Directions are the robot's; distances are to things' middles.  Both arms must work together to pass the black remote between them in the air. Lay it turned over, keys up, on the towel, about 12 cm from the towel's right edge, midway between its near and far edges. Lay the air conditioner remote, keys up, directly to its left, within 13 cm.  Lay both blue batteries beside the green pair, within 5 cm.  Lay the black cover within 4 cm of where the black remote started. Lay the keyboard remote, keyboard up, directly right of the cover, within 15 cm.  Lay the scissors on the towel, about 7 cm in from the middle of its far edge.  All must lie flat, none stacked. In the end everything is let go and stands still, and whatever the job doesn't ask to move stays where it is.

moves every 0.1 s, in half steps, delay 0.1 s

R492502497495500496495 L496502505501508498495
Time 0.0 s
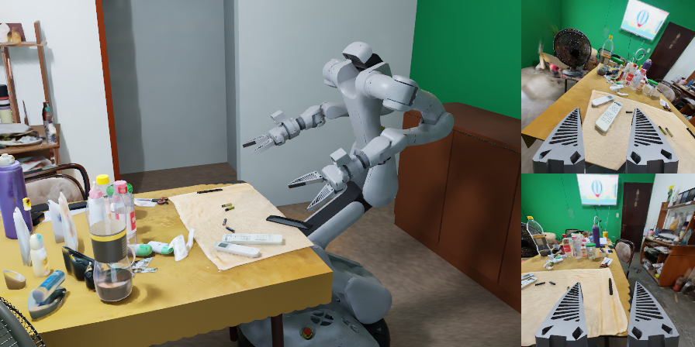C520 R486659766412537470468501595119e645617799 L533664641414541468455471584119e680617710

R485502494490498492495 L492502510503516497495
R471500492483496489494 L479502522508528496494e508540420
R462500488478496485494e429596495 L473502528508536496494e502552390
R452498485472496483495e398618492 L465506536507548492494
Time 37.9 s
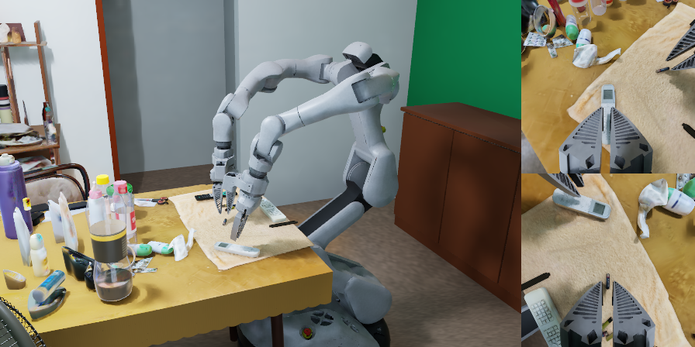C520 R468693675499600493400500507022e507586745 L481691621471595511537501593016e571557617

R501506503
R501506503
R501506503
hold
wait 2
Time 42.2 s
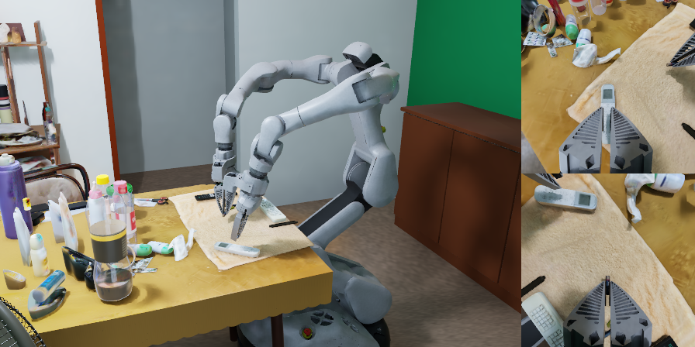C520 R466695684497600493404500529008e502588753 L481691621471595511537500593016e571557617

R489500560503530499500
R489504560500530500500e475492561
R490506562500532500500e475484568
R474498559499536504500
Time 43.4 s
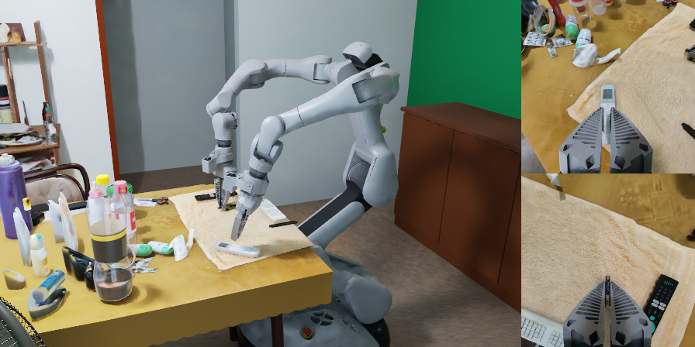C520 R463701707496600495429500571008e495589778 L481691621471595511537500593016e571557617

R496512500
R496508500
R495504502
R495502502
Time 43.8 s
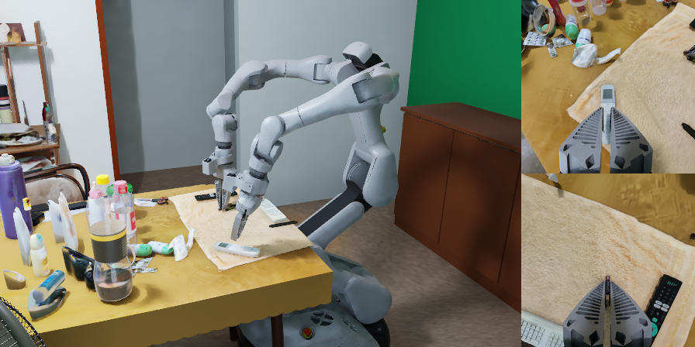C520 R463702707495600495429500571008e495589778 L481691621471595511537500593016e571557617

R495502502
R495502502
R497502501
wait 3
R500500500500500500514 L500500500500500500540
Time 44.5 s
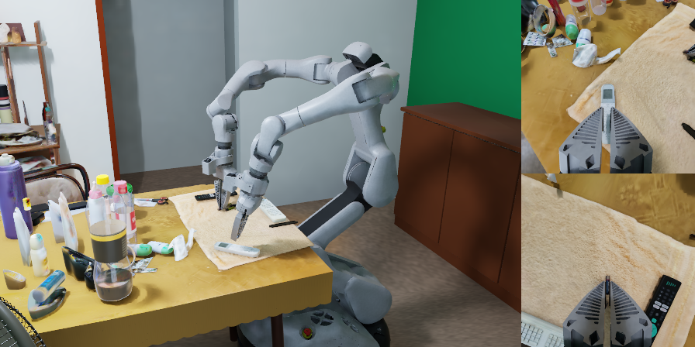C520 R463702707495600495429500571008e495589778 L481691621471595511537500593016e571557617

R500500500500500500508 L500500500500500500540
R497480501 L500500500500500500522
R495462502
R466448517492494505500
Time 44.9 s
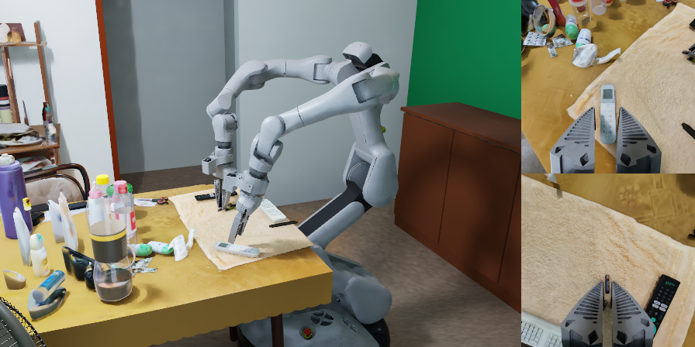C520 R462699708495600496429500571017e495588781 L481691621471595511537500593055e571557617

R437444532486488510500
R413456551481488512500
R402470558478488513500
R398482563478488513500
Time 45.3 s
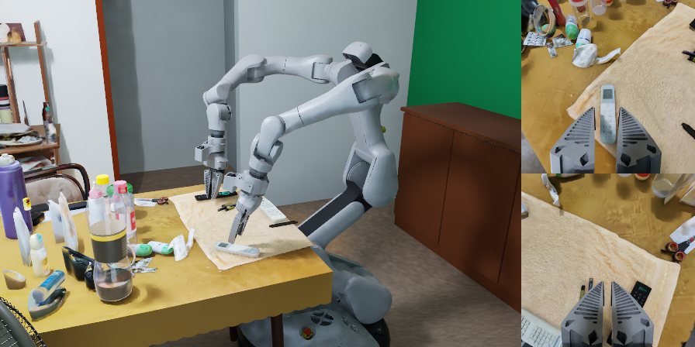C520 R446692716487598483422501563016e495585793 L481691621471595511537500593055e571557617

R395484559477488515500
R390486562476488514500
R388490567476488514500e523526564
R388488567477490515500e523532549
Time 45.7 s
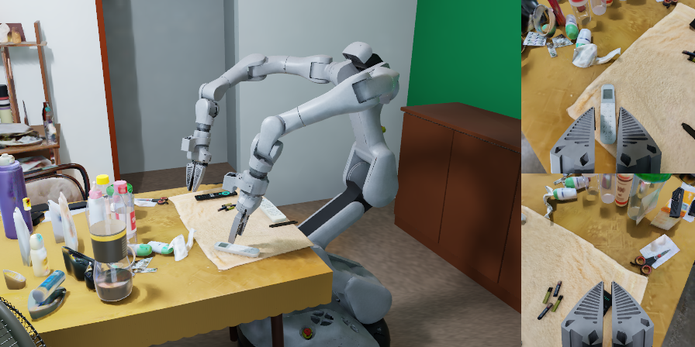C520 R423689728479592466416501554016e499587807 L481691621471595511537500593055e571557617

R399498567478490513500
R417496552483492511500
R433498543486494508500
R454498526492496505500
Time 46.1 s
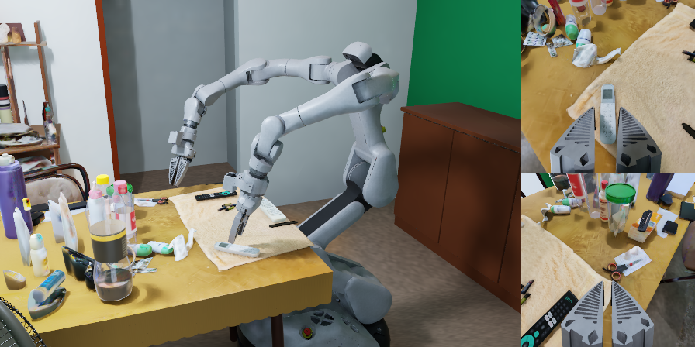C520 R406688739475585453412501548016e501592812 L481691621471595511537500593055e571557617

R472502517494496504500
R488500504
R495502502
hold
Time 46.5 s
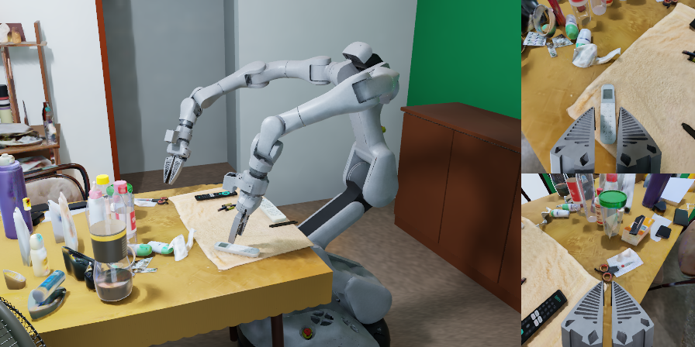C520 R403688741474583450411500546016e501595811 L481691621471595511537500593055e571557617

hold
hold
hold
R493510485500502500530
R486524469500502500530
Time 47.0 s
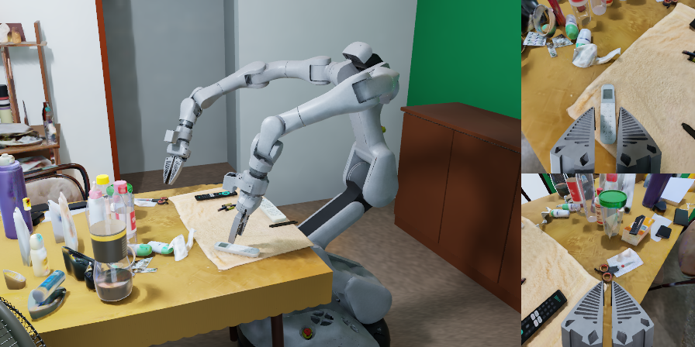C520 R402689741474583451411500546029e501596809 L481691621471595511537500593055e571557617

R484538456500502500517
R484548450
R493544461
R501536475
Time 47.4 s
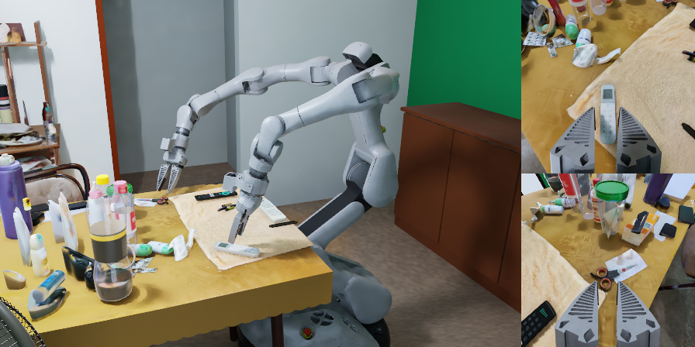C520 R399698734474583452412499547044e499601800 L481691621471595511537500593055e571557617

R500524487
R502516490
R501508492
R500504494
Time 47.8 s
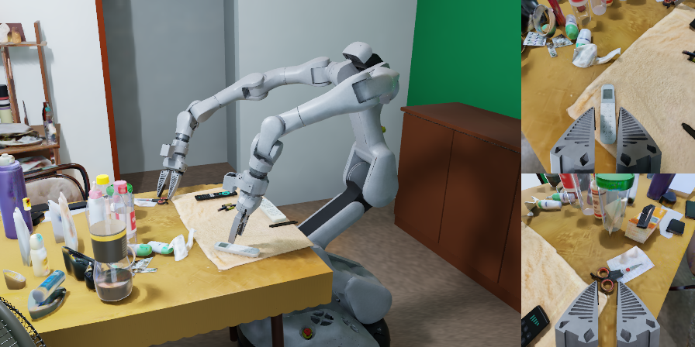C520 R399702733474583452412500547044e500605796 L481691621471595511537500593055e571557617

R500500496
R500500496
R500500496
R500500496
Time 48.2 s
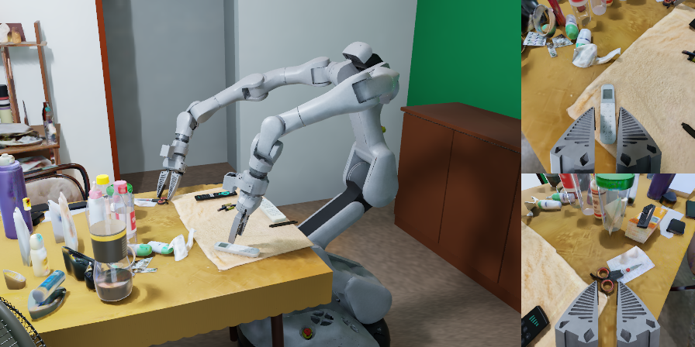C520 R399702733474583451412500547045e500605795 L481691621471595511537500593055e571557617

hold
hold
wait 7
R501500496498500499495 L502520501
R501500496498500499495 L503540499
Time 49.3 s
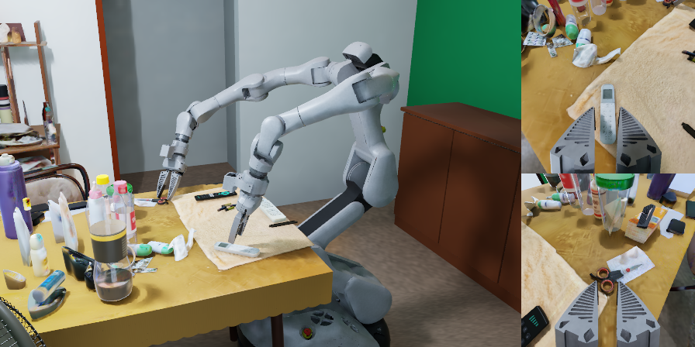C520 R399702733474583451412500547043e500606795 L481692622471595511537500593055e571558617

R501500498498502499494 L503546497
R498500499500502500494 L503544497
R498500499500502500494 L503532497
R497500501500502500494 L503524497
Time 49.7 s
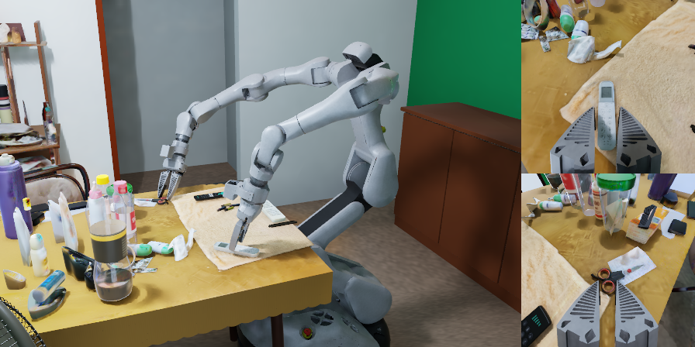C520 R399702732474583451412500547035e500606795 L482700622471595512537500593055e569562617

R497500503500502500494 L500516494
R499500504500502500494 L500512494
R499500504500502500494 L500508496
R499500502500502500495 L501504498
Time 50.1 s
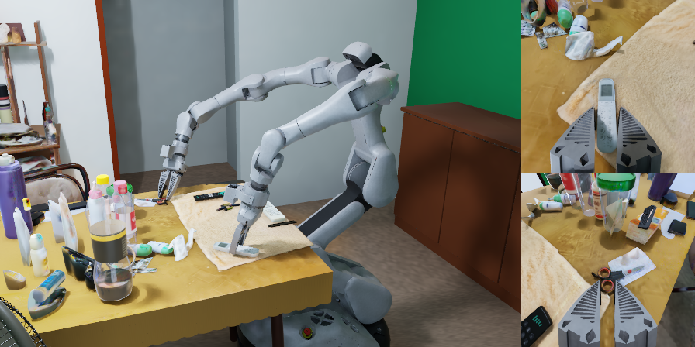C520 R399702732474583450412500547032e500606795 L482702622471595512537500593055e569563617

R499500502500502500495 L501504496
R499500502500502500507 L500502496
L500502496
hold
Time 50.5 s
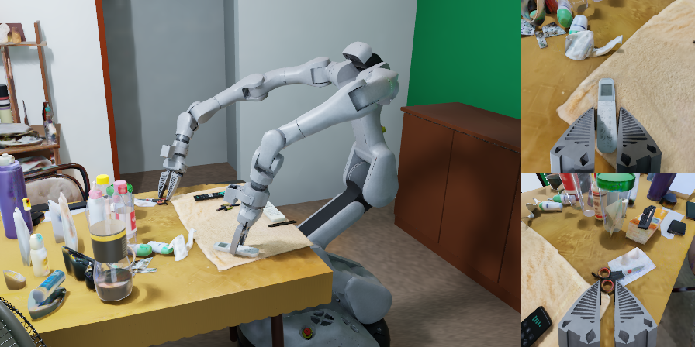C520 R399702732473583450412500547031e500605796 L482702621471595511537500593055e569563617

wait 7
R499478502 L500500500500498500495
R499460502 L500500500500498500495
R508442490500504500500 L500500504501500498494
R516436478500508500500 L502500505501500498494
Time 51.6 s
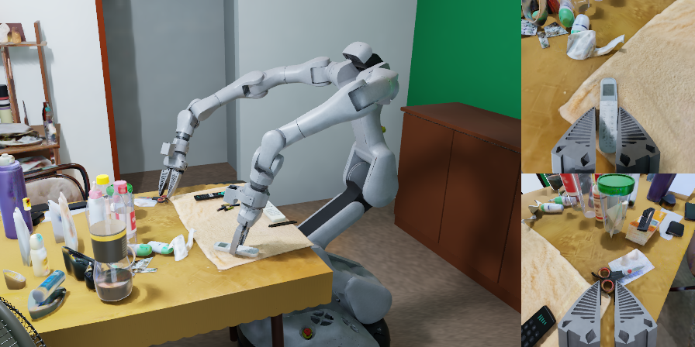C520 R400697732473583452412500548031e500601800 L481702621471595510537501593048e569563617

R543442452498512499500 L502500505503500499494
R561450433497516501500 L503500503502498501494
R577470424498518499500 L500500500500498500494
R582484422500518500500e508518514 L497498501500500500494
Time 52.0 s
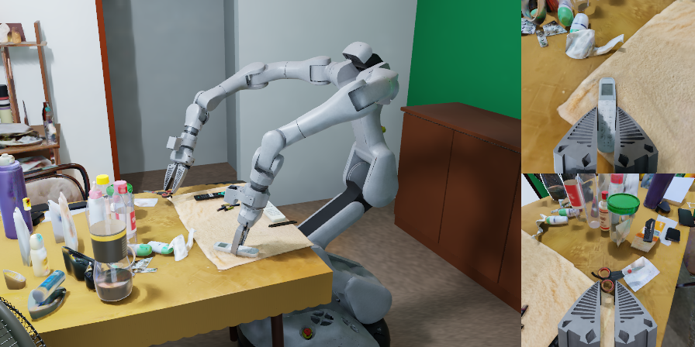C520 R411689720467583454419500558031e500596808 L482702621471595511536500593041e569563617

R590494418501518498500e507532498 L498498499500500500495
R605516424502518494500 L500500500500500500495
R604512415501518496500 L500500500500500500507
R602502401499518497500
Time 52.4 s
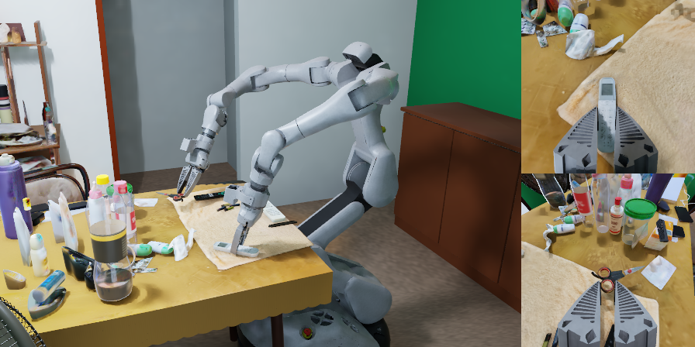C520 R428688704461583461428499570031e501601806 L482702621471595511536500593040e568563617

R604498396498518499500
R607496394498518499500e504554431
R608506393498518499500e509558418
R612526398500520496500
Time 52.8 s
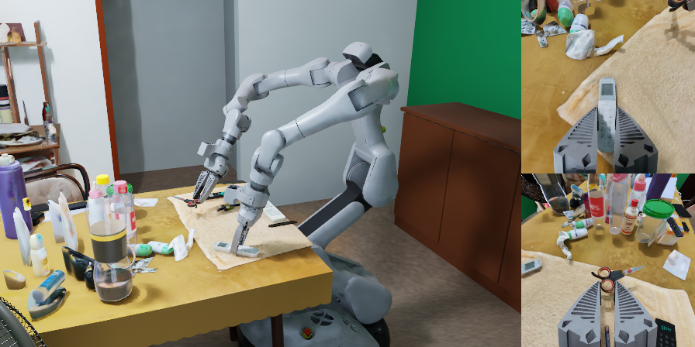C520 R446687685454583467439499580031e501607795 L482702621471595511536500593040e568563617

R587538419497516497500
R547526436495512502500
R517524466497508501500e489470460
R501516479e492476476
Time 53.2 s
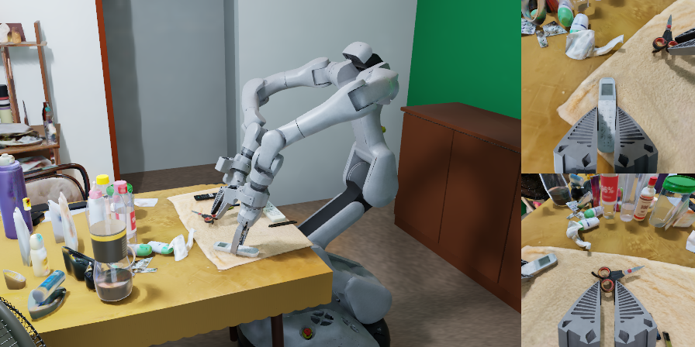C520 R460698675454584471447500585031e500609783 L482702621471595511536500593040e568563617

R492506486
R496508494
R497506497
R499506497e492474493
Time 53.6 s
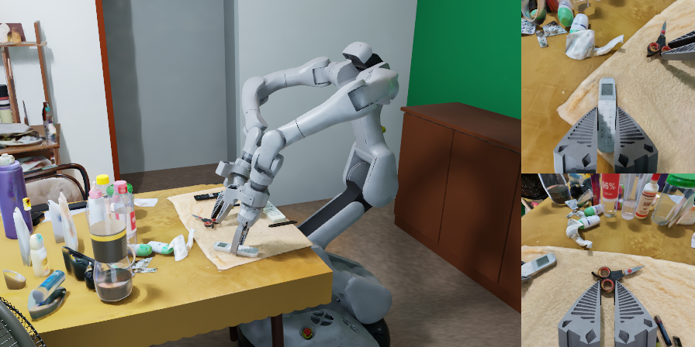C520 R459699673453583471447500585031e500606781 L482702621471595511536500593040e568563617

R499504497e490472492
R494488493
R495492496
R499496497
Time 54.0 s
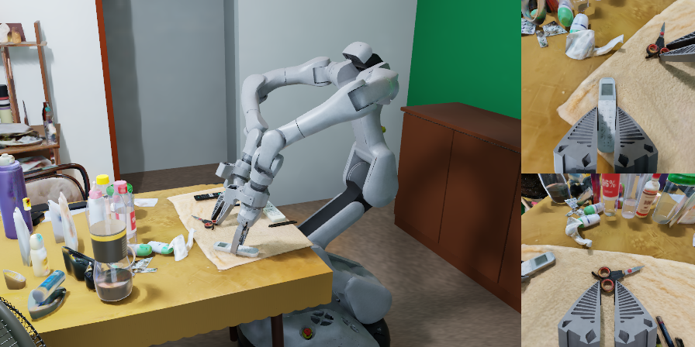C520 R459700673453583471447500585031e499604780 L482702621471595511536500593040e568563617

R499496497
R498496499
hold
hold
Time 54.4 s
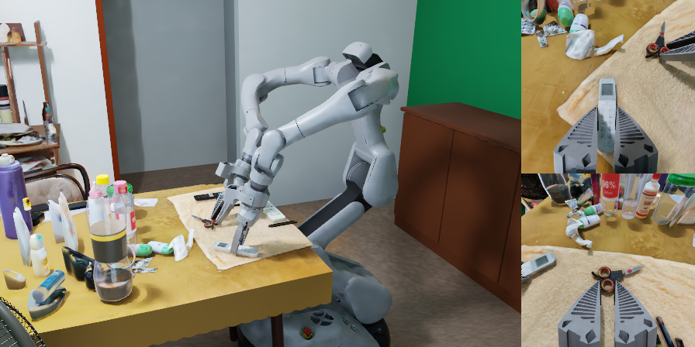C520 R459700673453583470447500585031e499604780 L482702621471595511536500593040e568563617

hold
hold
R500500500500500500514 L500480500
R500498500500500500512 L500460500
R500480500500500500508 L489440530499494502500
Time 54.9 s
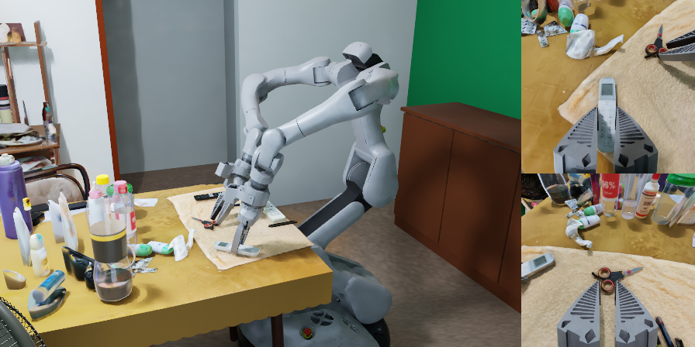C520 R459700673453583470447500585042e498602780 L482699621472595511536500593040e569561617

R500462500e485452499 L482434560499486502500
R489442524e480430518 L477454592500482500500
R475422540499500502500 L475476608500480500500
R458436578501502498500 L476494623498480499500e463522518
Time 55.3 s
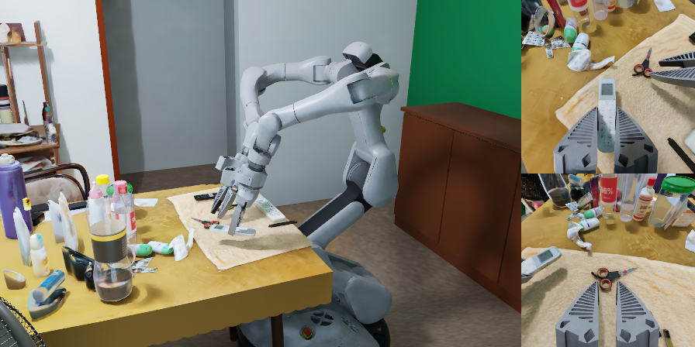C520 R458691678453583471448501585042e496594785 L477689638469595507523500597040e567558619

R454458609503502497500 L476502630498478499500e455532524
R449476626504502495500 L487516634500478496500
R449482626504502495500e517460600 L478510635501478498500
R445482627e525466594 L467502637500478500500
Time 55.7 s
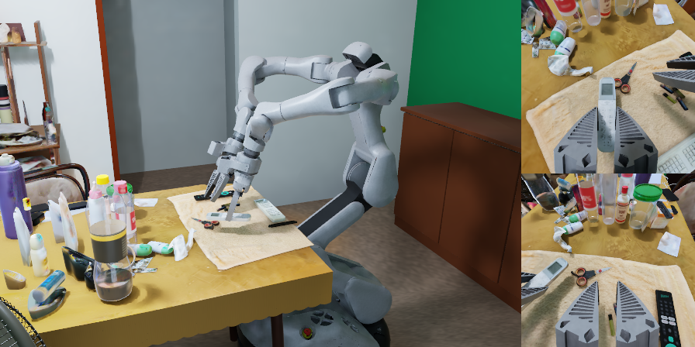C520 R450686701457586473449501586042e497586803 L472689663469595502506500600040e558562626

R444476622503502499500 L469500638499478502500
R445478625503504497500 L469500638499476502500e432520581
R445480625503504497500 L470502638500476500500
R444482629503504497500 L470504638500476500500
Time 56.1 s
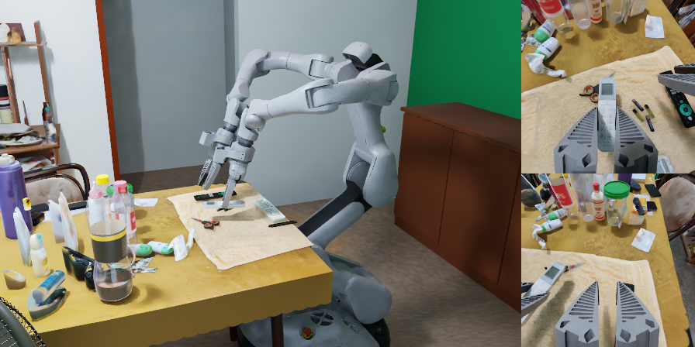C520 R440683724459588475450501587042e504581819 L466688690469595496488500599040e545565642

R446484629503502497500e543510563 L472504639500476500500
R446484629503502497500e541516556 L474512635500476500500
R454496637506504496500 L470516628497478501500e465498660
R459496628507504494500 L476528595497482501500
